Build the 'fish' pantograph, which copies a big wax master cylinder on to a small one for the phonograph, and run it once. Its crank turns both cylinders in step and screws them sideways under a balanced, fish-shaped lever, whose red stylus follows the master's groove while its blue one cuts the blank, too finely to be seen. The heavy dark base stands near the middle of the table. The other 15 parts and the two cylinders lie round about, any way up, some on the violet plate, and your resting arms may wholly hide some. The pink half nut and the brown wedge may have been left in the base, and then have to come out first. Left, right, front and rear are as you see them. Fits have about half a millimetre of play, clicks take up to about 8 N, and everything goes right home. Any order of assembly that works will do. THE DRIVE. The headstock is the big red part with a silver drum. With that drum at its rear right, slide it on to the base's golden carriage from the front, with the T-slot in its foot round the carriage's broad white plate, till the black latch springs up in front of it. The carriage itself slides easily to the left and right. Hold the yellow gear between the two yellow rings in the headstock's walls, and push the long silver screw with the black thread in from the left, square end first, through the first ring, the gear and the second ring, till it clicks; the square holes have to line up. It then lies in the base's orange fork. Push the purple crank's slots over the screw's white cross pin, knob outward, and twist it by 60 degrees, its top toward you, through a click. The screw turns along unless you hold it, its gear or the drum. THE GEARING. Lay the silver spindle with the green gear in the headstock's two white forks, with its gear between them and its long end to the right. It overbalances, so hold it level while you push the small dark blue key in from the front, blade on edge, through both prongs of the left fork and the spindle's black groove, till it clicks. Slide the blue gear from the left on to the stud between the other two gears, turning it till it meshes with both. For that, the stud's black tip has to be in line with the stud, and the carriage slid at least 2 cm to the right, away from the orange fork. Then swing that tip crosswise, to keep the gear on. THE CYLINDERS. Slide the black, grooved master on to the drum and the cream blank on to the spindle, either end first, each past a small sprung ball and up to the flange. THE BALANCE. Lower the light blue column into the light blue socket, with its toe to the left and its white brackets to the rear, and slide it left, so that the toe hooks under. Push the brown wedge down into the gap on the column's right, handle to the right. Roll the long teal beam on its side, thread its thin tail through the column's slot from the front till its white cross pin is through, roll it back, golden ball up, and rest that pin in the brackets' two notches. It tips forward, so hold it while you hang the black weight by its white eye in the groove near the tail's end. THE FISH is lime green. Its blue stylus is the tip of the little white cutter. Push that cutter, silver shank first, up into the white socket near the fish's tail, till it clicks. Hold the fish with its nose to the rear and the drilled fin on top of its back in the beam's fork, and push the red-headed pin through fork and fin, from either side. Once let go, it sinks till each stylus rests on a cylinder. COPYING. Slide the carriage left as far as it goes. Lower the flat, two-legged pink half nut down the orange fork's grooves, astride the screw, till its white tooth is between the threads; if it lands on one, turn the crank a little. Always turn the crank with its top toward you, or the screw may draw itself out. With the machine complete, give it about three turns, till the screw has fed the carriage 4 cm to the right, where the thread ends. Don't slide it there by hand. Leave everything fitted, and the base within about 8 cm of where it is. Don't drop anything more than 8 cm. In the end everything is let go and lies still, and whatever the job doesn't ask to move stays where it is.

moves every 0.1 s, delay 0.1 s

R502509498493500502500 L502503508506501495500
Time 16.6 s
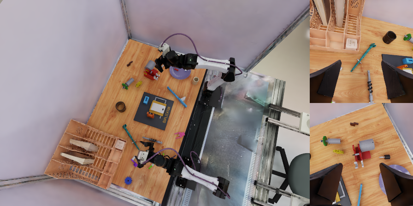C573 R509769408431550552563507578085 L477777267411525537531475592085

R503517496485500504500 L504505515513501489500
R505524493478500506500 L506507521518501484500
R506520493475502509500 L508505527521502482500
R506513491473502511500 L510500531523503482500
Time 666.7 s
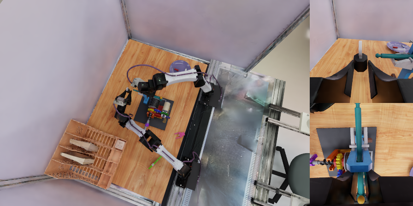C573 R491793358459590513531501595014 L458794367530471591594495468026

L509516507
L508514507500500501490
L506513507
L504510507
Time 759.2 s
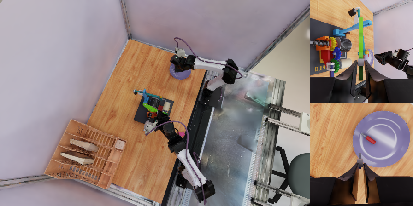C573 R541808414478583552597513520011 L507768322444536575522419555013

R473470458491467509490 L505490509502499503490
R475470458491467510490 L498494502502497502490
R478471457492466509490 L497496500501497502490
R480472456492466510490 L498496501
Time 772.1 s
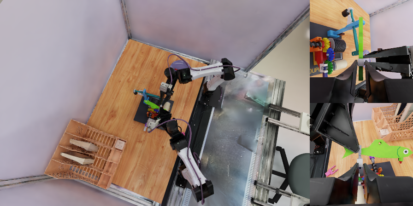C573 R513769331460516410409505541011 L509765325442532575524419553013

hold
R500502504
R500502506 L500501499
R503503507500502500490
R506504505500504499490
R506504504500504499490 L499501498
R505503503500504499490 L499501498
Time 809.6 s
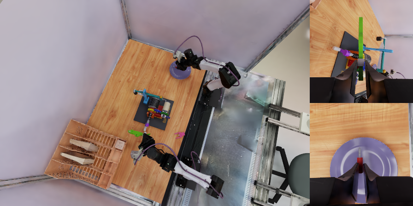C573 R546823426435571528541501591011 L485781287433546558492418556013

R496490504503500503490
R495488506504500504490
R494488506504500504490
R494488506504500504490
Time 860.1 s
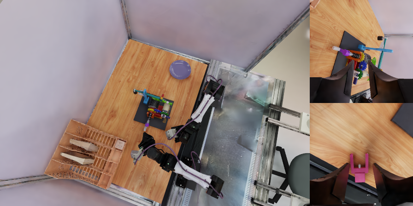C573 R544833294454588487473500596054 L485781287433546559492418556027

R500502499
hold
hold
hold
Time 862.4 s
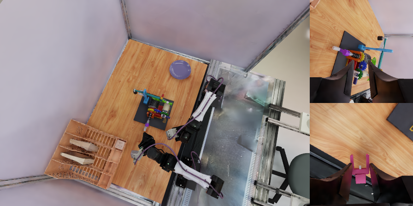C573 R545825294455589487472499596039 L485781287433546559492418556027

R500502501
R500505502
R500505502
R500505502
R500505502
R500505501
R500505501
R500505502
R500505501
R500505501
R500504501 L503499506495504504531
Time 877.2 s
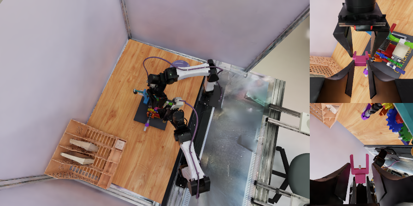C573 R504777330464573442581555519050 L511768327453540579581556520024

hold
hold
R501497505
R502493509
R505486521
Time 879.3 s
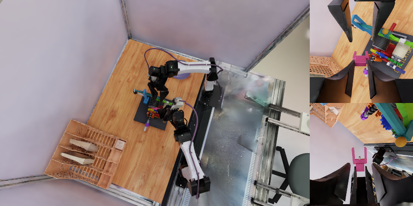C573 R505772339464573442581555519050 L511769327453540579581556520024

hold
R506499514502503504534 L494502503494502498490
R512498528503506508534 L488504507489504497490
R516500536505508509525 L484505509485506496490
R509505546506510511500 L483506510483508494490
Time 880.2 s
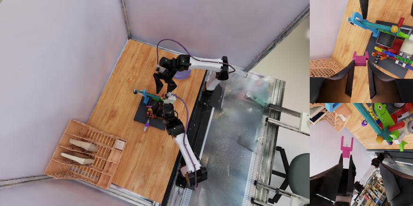C573 R513770353448569450574566514083 L502769330460555574584553505024

R494523550512511512500 L494519493482511486490
R496521551513511512500 L496521493483511484490
R497522552513511512500 L499523493483512482490
R498523549513511510500 L501522493484511482490
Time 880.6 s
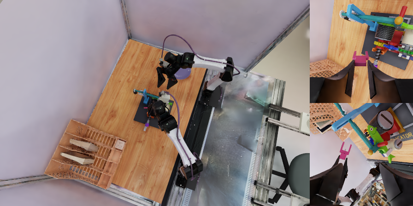C573 R514774366437567460568572513083 L496772330472568568589545493024

R501524550514512510500 L503525494485511480490
R503523549515512510500 L507527494485511479490
R504523546514511509500 L509526495486510479490
R503520543513510508500 L511526496487509480490
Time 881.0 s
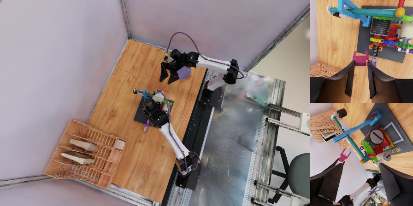C573 R517779377428564473563577513083 L493777330486578561593531482024

R501519538512509506500 L514524495488508481490
R501519534511508505500 L516521494490507483490
R501518530510508504500 L515517494491506484490
R501516527508507503500 L515515494492505486490
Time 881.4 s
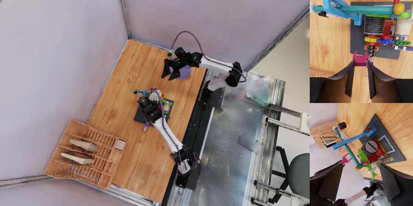C573 R520782385422561483559579516083 L492783331499583555595518474024

R501514524507507502500 L513513495493505487490
R500514523507506502500 L514513495494504488490
R501515522506506501500 L513513495494503488490
R501516521506506501500 L513512496494503488490
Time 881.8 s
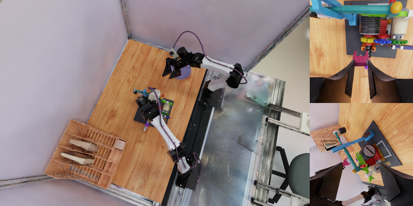C573 R521784388420559488557581518083 L493786332505585552595512471024

R501515521506506501500 L512511496495503488490
R500514519505506500500 L512509495495503489490
R499512517504505500500 L512508493495502490490
R498512515503505499500 L512505493496502492490
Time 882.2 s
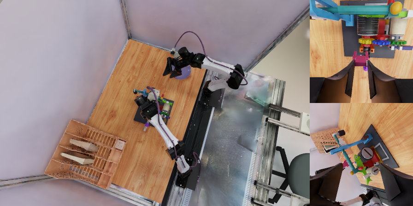C573 R522785391419558491556581519083 L493788332509586551595508470024

R498512514503504499500 L511504494496501492490
R498512513503504499500 L511504494496501492490
R498512513503504499500 L511504494496501492490
R499511512502504499500 L511505494497501493490
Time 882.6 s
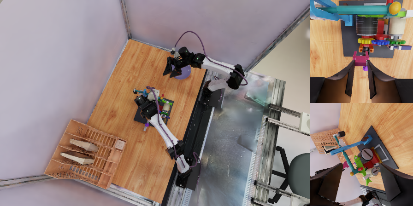C573 R522785392418558493555581519083 L494787333511586550595506469024

R498508508501503499500 L509505493497501494490
R498505505 L507503494497500496490
R498503502 L504503495498500497490
R500502500 L502502498
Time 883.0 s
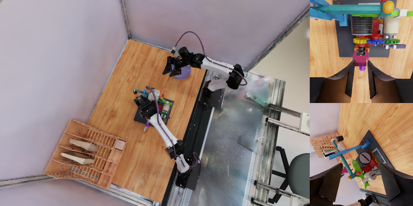C573 R521787394419558497557580519083 L496788331516586548595501468024

hold
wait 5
L498503500
L498506500
L498509500
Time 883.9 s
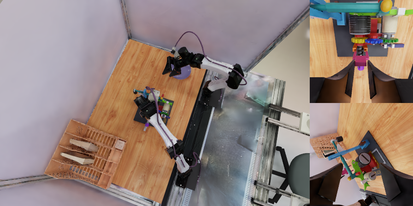C573 R521788394419558497557580519083 L496789331517586548595499468024

L498510500
L499506501
L499503501
L499502501
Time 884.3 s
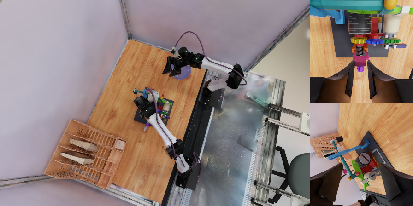C573 R521788395419558497557580519083 L496792331518587546595498468024

L500502500
L499498500502500502490
L500495500503500502490
L500494499503500502490
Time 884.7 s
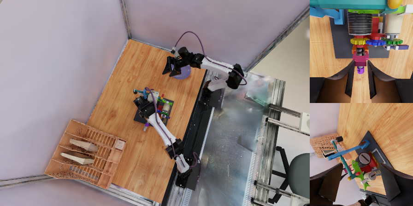C573 R521788395419558497557580519083 L496794331518587546595497468024

L500494499502500502490
L501492499502500502490
L502491499502500502490
L501491499
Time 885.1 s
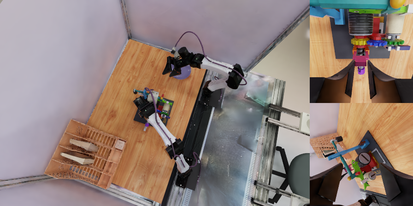C573 R521788394419559497557580519083 L496795331518587546595498469024

L501493499
L500496500
hold
L499503500
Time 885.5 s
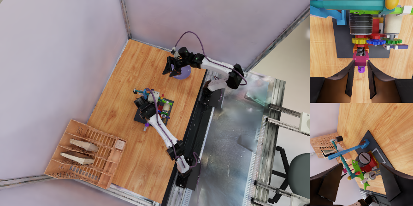C573 R521788394419558496557580519083 L496792331516586548595500469024

L499503500
L499503500
L500503500
L499503500
L499503500
L499503500
L499503500
L499503500
L500504500
L500505501
L501507501
L500507501
L500509500
L500509501
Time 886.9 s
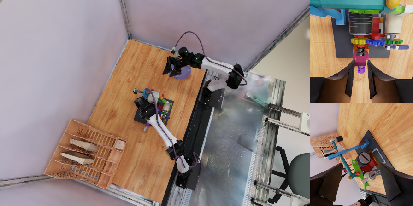C573 R521788394419558496557580519083 L496794331516586548595499469024

L499510501
L500508500
L500504500
hold
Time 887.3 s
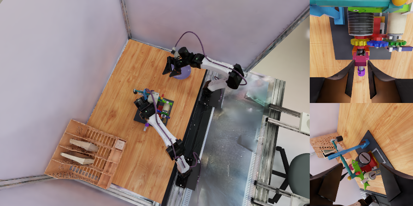C573 R521788394419558496557580519083 L496798331517587547595499469024

L500496500
L500494500
L501495499
L501495499
L501495499
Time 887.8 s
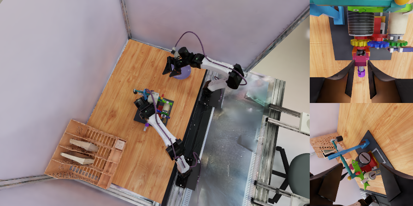C573 R521788394419558496557580519083 L496799331517587547595498469024

L500494500
L500495500
L500497500
hold
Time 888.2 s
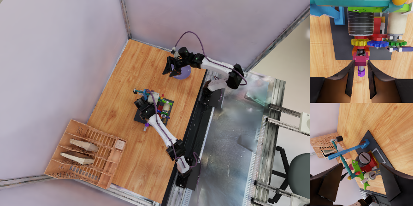C573 R521788394419558496557580519083 L496798331516586548595499469024

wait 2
L501504499501502500490
L501509498501503500490
L501512499501504500490
L500515500500504500490
L499517500499503499490
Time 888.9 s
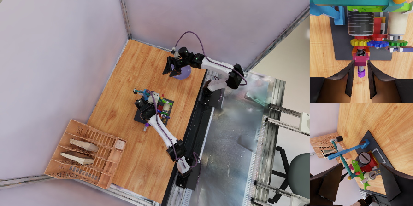C573 R521788394419558496557580519084 L496799331516586549595500468024

L500518501500501499490
L500517501
L500519501499500499490
L500520501499498499490
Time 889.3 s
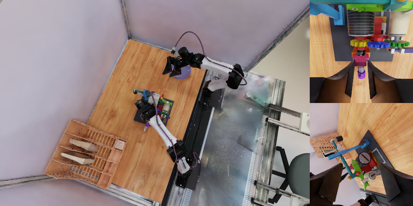C573 R521788394419558496557580519084 L496800331515586549595501468024

L500519501499497499490
L500516501499497499490
L501511500498496498490
L501509499498497498490
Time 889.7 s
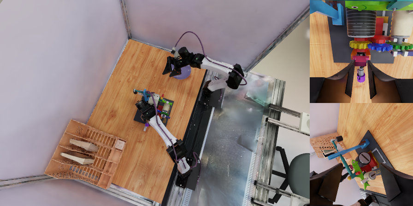C573 R521788394419558496557580519084 L496804331515586550595501470024

L501510498498498498490
L500510497498500498490
L500510497498502498490
L500509498498502498490
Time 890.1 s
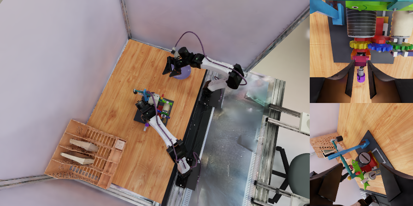C573 R521788394419558496557580519084 L496804331515586550595501470024

L500510498498501498490
L501509498498501498490
L500509498498501498490
L500509498498501498490
L501509498498501498490
L501509499498501498490
L502509499498502498490
L501509499498501498490
L502508499
L502506499
L502503499
L502503499
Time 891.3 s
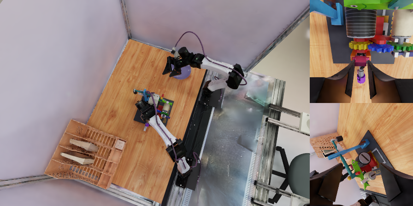C573 R521788394419558496557580519084 L496805331515586549595501469024

L502503499
L502503499
L502503499
L502503499
L502503499
L501503499
L501503499
L501503499
L501503499
L500503499
L500503499
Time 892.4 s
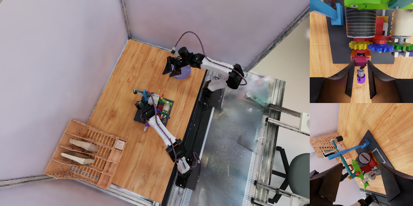C573 R521788394419558496557580519084 L496805331516586549595500469024

L500502499
L500502499
L500502500
L500502500
L500502500
L500502499
L500501499
L500500499
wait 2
L500500499500500501514
L500500499500500501509
L500500499500500501508
L499495501
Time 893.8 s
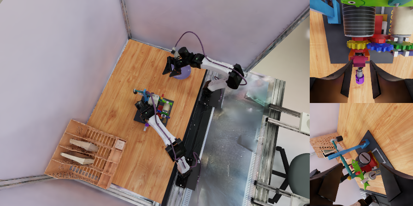C573 R521788394419558496557580519084 L497807330518587547595497469033

L498489503504500503500
L498489503504500503500
L498480501504500503500
L498472500503500503500
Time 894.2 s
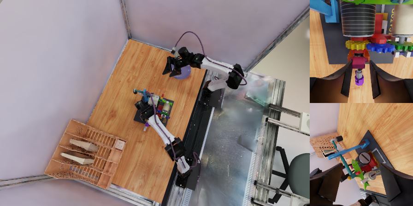C573 R521788394419558496557580519084 L497808330518587546595496469033

L497459498503500503500
L496446497503500503500
L497452497503500502500
L498468496
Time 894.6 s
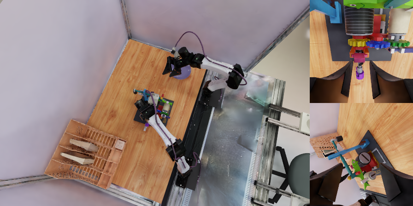C573 R521788394419558496557580519084 L496800330517586548595499469033

L501487495
L500491497
L498490500
L497490501503500502500
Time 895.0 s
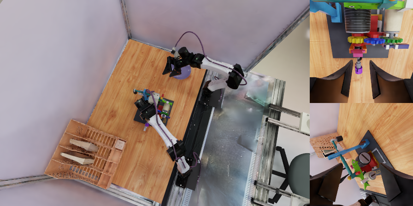C573 R521788394419558496557580519084 L497797329518587546595497469033

L496490502503500502500
L496491502503500502500
L497492503503500502500
L499494502
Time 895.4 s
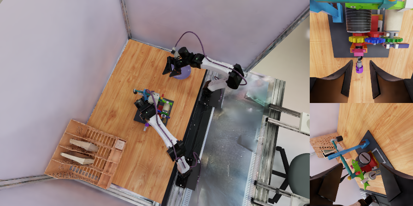C573 R521788394419558496557580519084 L496795329517587547595498469033

L500497501
L500497501
L500497501
L500497501
L500498501
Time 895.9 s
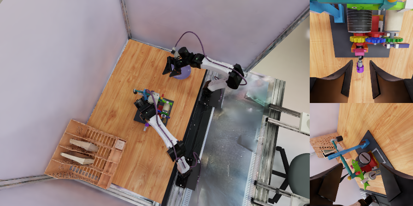C573 R521788394419558496557580519084 L496794329516586548595499469033

hold
hold
hold
hold
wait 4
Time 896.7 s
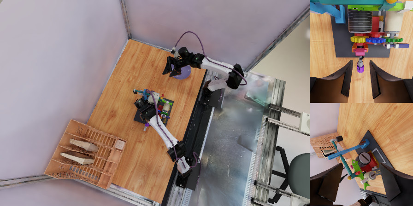C573 R521788394419558496557580519084 L496794329516586549595500469033

hold
L498505486502503496504
L495509472504505492500
L492514459506507488500
L495511467505506490500
L501512470509507490500
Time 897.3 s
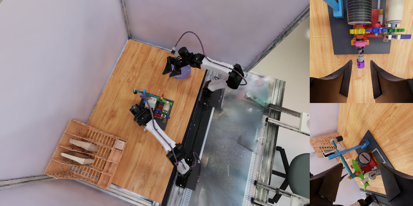C573 R521788394419558496557580519084 L492795321521583552595496468036

L507515468513507488500
L511514471513507488500
L500517472517505489500
L496521477521505490500
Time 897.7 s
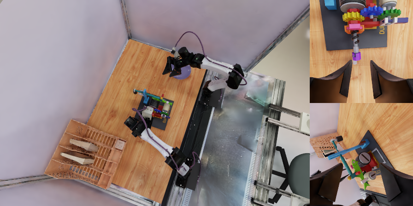C573 R521788394419558496557580519084 L491799310530575559593490464036

L501522484518505490500
L498527487519504491500
L494531493520503492500
L496535495518502491500
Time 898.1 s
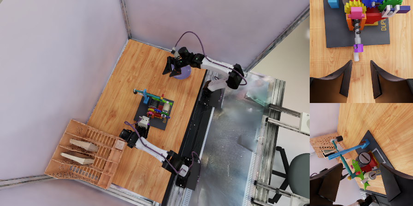C573 R521788394419558496557580519084 L487804304535562571592492461036

L496542492518500490500
L496542491518498491500
L499538492518498492500
L500533493517497493500
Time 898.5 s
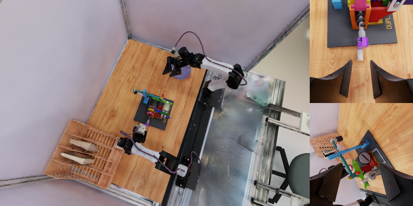C573 R521788394419558496557580519084 L483814300536548580592495461036

L502527494515497494500
L504523495513497494500
L505520495511498494500
L506518497508499493500
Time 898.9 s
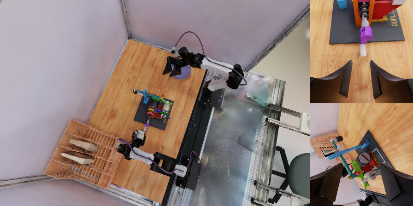C573 R521788394419558496557580519084 L481819298533536587593501464036

L508518496507499492500
L510518495506498492500
L511518494506497491500
L511519493506497491500
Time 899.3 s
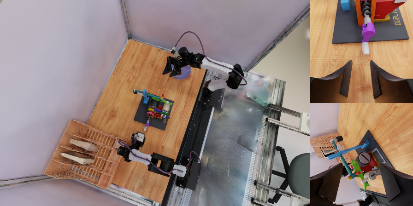C573 R521788394419558496557580519084 L480821297531531590594505465036

L509517495505498491500
L510516496504498491500
L511515498502499491500
L512513498501499491500
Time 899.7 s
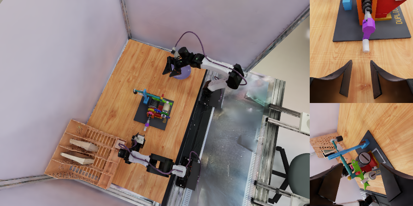C573 R521788394419558496557580519084 L480823296530527592594507468036

L512511498501500491500
L512511498500500490500
L513511498500500490500
L512511498499499490500
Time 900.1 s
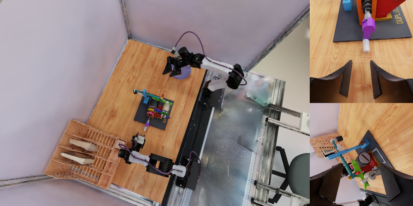C573 R521788394419558496557580519084 L480824296530525592594507467036

L510507498499499492500
L506503499500499495500
L501500500500500497500
hold
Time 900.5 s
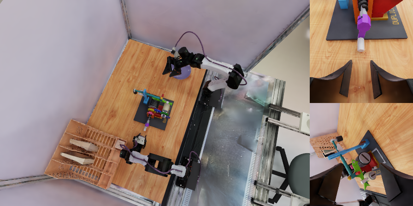C573 R521788394419558496557580519084 L482826296531524592595502468036

hold
L497498500
L496496501
L495496501
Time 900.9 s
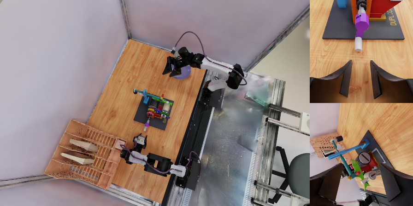C573 R521788394419558496557580519084 L484827295532523592595497468036

L495497501
L496497501
L498498500
hold
